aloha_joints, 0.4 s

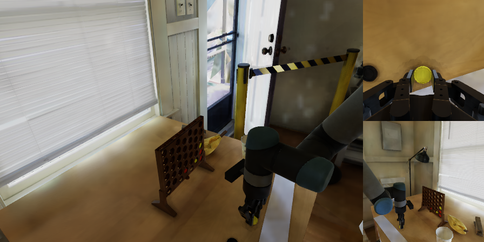R joints -200 -66 130 -153 -90 1, 460 -23 31, -1 0 -100, -36 -93 0, 28. Camera 402 486 633, 43 -77 -47, -88 -46 -6
[-3.486, -1.159, 2.275, -2.678, -1.570, 0.019, 0.33]

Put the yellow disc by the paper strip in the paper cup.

[-3.538, -1.161, 2.201, -2.605, -1.571, -0.031, 0.00]
